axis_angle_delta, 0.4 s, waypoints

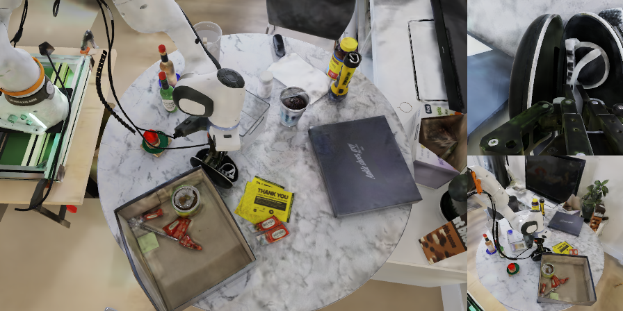R 536 -160 36, -15 -23 -96, 54 80 -27, 9. Camera 602 -595 974, -1 45 -89, 100 2 0

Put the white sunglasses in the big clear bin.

position: -0.3 0.0 8.8; rotation: -0.40 0.90 0.15 0.7; gripper: 0.0
